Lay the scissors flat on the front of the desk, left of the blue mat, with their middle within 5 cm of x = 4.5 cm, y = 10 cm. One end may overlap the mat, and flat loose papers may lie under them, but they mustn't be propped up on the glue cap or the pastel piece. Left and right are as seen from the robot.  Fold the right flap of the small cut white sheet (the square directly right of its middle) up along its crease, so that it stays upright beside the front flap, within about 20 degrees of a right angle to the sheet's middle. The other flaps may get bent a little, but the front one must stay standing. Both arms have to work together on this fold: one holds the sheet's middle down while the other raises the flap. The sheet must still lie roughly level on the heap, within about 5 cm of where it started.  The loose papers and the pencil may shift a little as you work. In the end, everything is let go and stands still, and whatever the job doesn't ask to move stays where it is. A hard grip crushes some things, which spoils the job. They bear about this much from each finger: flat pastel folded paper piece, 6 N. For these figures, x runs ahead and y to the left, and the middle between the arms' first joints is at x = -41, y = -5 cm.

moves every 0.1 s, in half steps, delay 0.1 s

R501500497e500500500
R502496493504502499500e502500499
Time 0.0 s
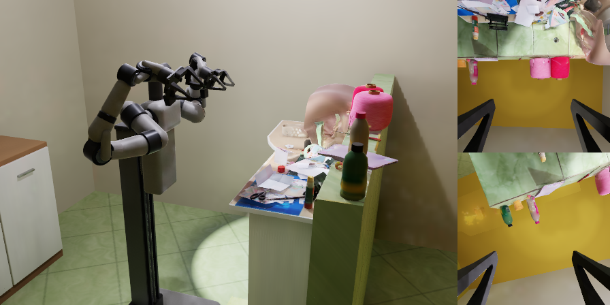C520 R479581631587536468543471585089e393631617 L507600741584541465539500592089e461638815

R504494488508502499500e503500497
R507490483514502497500e505498496
R509486478515504495500e507498495
R510484469521506495500e509500495
R513480464523506494500e511498494
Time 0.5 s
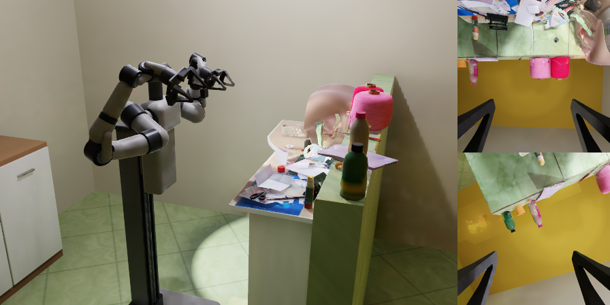C520 R482582627587541471545460580089e394631616 L507600741584541465539500592089e461638815

R512478457527506493500e512498492
R514476450531508491500e514500491
R517478447533508492500e516498490
R522478448535508492500e518496490
R524480443538508493500e519498489
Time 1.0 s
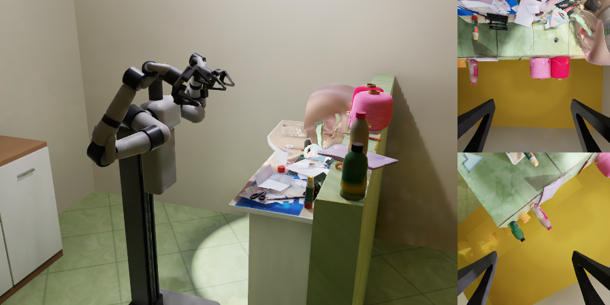C520 R488581616586547479548439563089e397631614 L507600741584541465539500592089e461638815

R526484442540508492500e522498490
R529486443542510493500e522498490
R534492446543510495500e524496489
R538496446543508495500e526494489
R540498452544508497500e528494490
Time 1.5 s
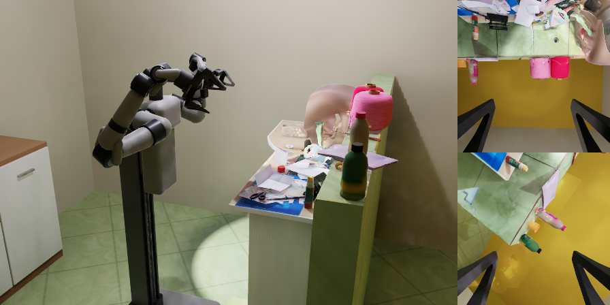C520 R499584604585552494551420533089e404630612 L507600741584541465539500592089e461638815

R545504454545508501500e532492489
R550510463543508502500e533490490
R553514470542508504500e533488492
R556520478541506507500e535486492
R559522486539506509500e536484494
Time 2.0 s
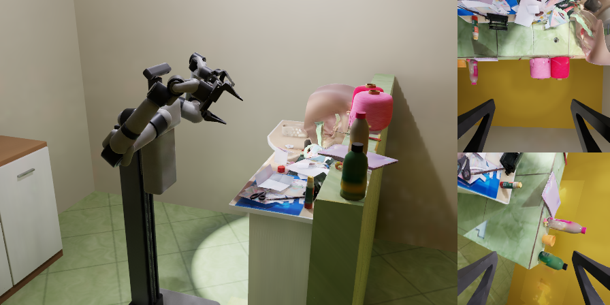C520 R514592598581558513558419498089e412629609 L507600741584541465539500592089e461638815

R561526498538508512500e538482495
R562532508535508515500e537480497
R561534516531506516500e538478499
R557538522528506520500e539476501
R554540532524506521500e537474502
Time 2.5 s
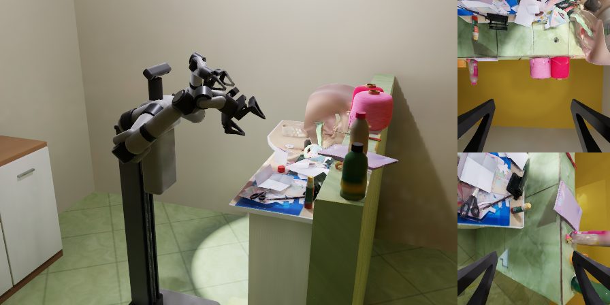C520 R531606604570565530572436472089e421624609 L507600741584541465539500592089e461638815

R549544538521506522500e536472504
R544546541517506524500e534472507
R536548542513508525500e532470508
R531550544511508526500e531468508
R524550543507508527500e529468511
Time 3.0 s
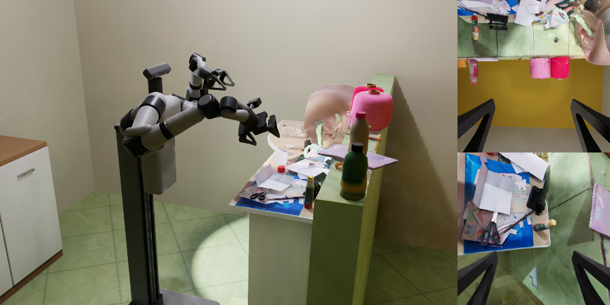C520 R541623619552575540584462462089e430618610 L507600741584541465539500592089e461638815

R517550541503508527500e527468511
R509548537499508526500e524468513
R503548531496510525500e522468513
R496546525494510524500e517470513
R492542520491510522500e515472514
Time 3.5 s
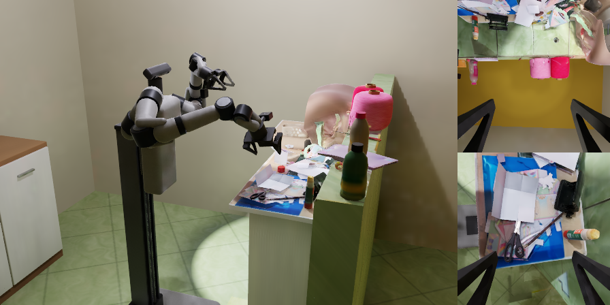C520 R541640633532587538590485458089e436612613 L507600741584541465539500592089e461638815

R491540512490510519500e515472514
R489536506489510517500e511474513
R487532498489510517500e510476511
R487526494488510515500e508478512
R487522492489508512500e506480511
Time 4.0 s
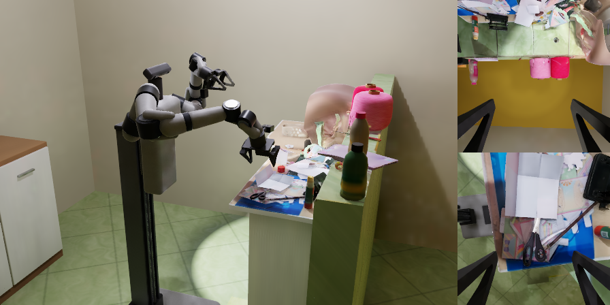C520 R536652638517594530589498454089e439606616 L507600741584541465539500592089e461638815

R490516489491508510500e505484509
R493510486491508505500e503486508
R497506484492506503500e502488506
R499502485494506502500e501492504
R501496485498506501500e501496502
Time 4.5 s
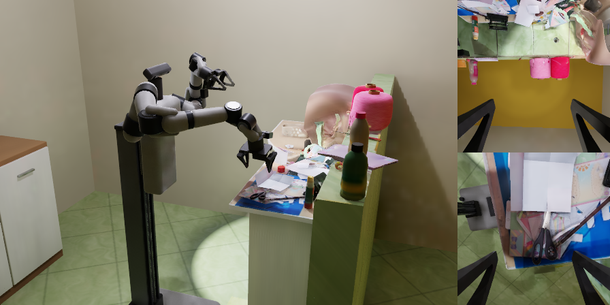C520 R533657639511596524588502452089e440604618 L507600741584541465539500592089e461638815

R503494484
R503494484
R503496484
R503496484
R502496489
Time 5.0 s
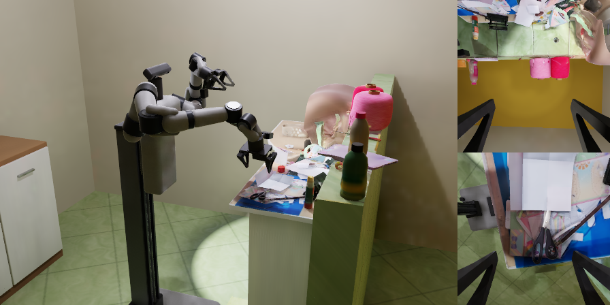C520 R534657638511596524587502452089e440603618 L507600741584541465539500592089e461638815

R502496493
R502498493
R501498497
hold
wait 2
R509528497500500500474
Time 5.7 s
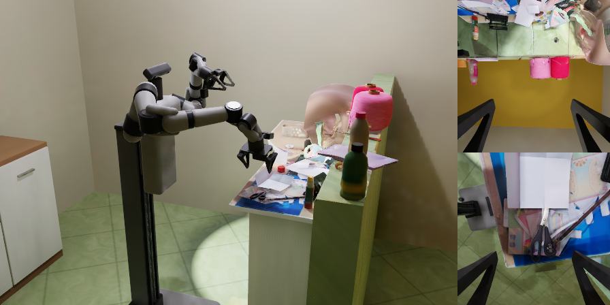C520 R534656637512596524587501451089e441604618 L507600741584541465539500592089e461638815

R518558496500502500474
R515562501501502502487
R510564509501500502489
R511560507500500500489
R509556507501500502494
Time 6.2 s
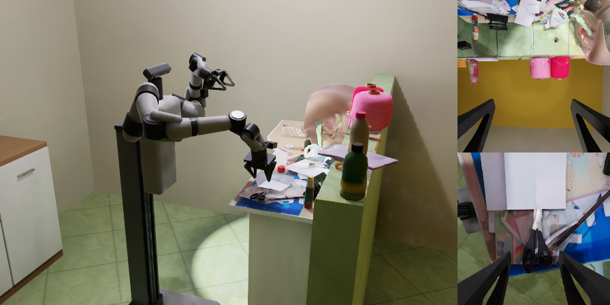C520 R538667636514596522586499448050e444609618 L507600741584541465539500592089e461638815

R504552511
R503540514
R502532512
R500530506
R500528506
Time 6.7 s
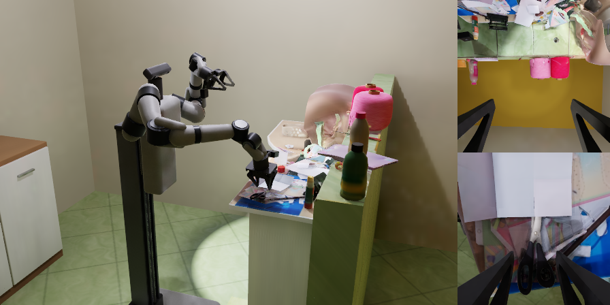C520 R539676637513597522585500448050e446614619 L507600741584541465539500592089e461638815

R498522507
R499520509
R501520508
R501522508
R498522507
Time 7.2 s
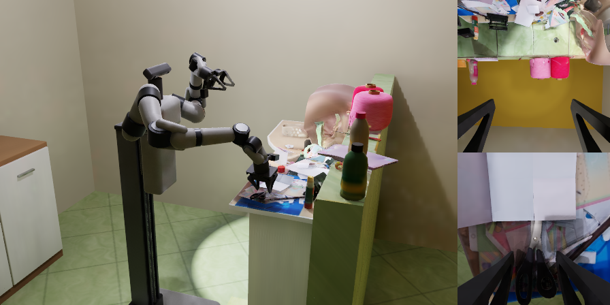C520 R540679638513597522585500448050e447615619 L507600741584541465539500592089e461638815

R498516505
R498510505
R499508504
R498508505
R498508505
R498508505
R498506505
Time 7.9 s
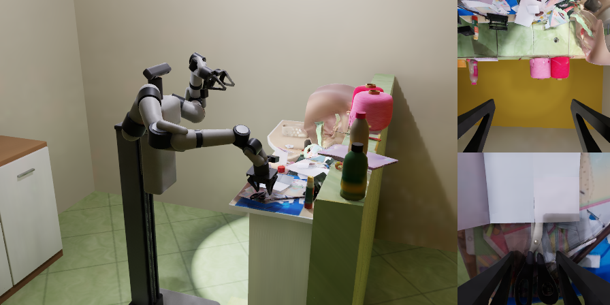C520 R540681638513597522585501448050e447616619 L507600741584541465539500592089e461638815

hold
hold
hold
R499502503500498500500
R499504503500496500500
R500502500500498500460
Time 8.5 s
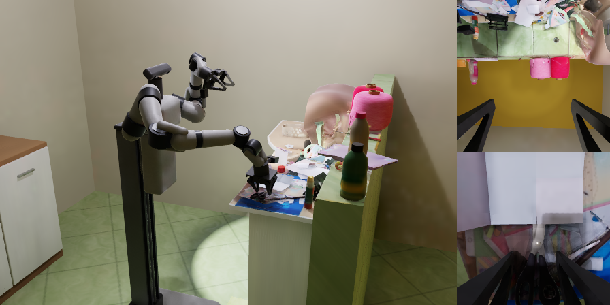C520 R540681639513597523586501449050e447617619 L507600741584541465539500592089e461638815

R499502498500500500460
R499500498500500500465
R499500498500500500477
R499500498500500500477
R499500498500500500477
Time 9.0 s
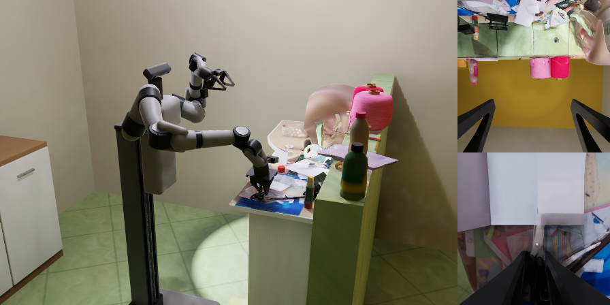C520 R540681639513597523586501450024e447616619 L507600741584541465539500592089e461638815

R497494497495500504490 L509510501496494512493
R492486496489500506490 L516518503490488525493
R478482491487500507490 L520526503488486532490
R467478486491500505490 L519524506487488530494
R457478469494500502490 L518522504489488529491
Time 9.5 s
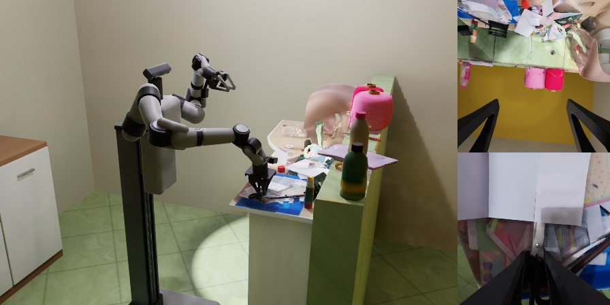C520 R536680636508598516586501449024e446614619 L510604741578553468530513594076e461637816

R453480457 L518522504489486529494
R468486469 L511514502494492519500
R472472476 L511516502494492519495
R472456480 L516518503490488525494
R477460483 L512514504492492518500
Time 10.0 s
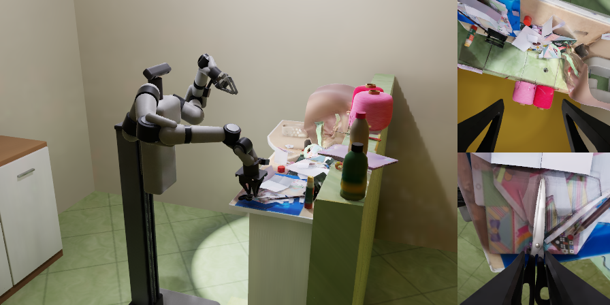C520 R526676626507599515586502449024e438608616 L514609742569566470517526595065e461636816

R496448508 L510510503495494515494
R507436544 L510512503493492517494
R511420555501492497490 L512516504493490522500
R509444537501494497490 L507512502495494515500
R511470549503494497490 L507512502496494514494
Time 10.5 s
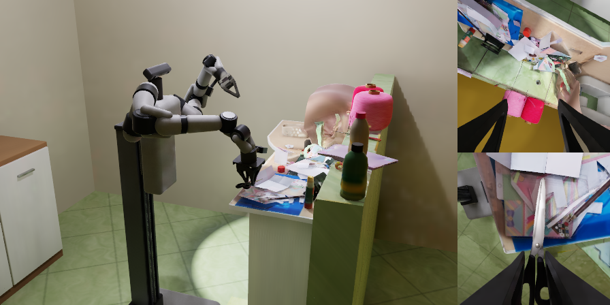C520 R527663629508599514586500450024e436603617 L516611742562573470507533594059e461635816

R515486571504494501490 L509514501493494517494
R520484593506492498490 L513516502492492520500
R514486569504492499490 L509510501495494515500
R512488564504492499490 L507510502496494514494
R514492569501494497490 L510514503493492517494
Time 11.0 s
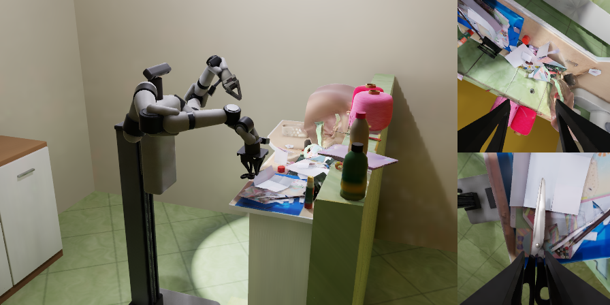C520 R530662642508598517587501451024e442603619 L518613743555578469497538592050e461633817

R518494587503492497490 L511520502493492522500
R512494570504492499490 L509514501495494515500
R512492564504494499490 L507512502496494514494
R515492571504494499490 L509512501493494517494
R518494587504492499490 L511518502493492522500
